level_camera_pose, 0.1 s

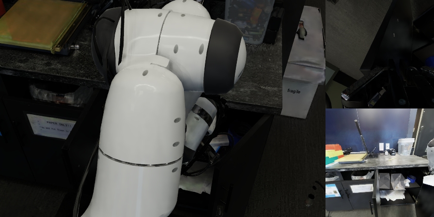R 161 922 694, 53 85 1, -44 27 86, 16. Camera 1228, 0 71 71, 100 0 0
R540731423553585501456527586016

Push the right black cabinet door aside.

R541729420554584502457526586016
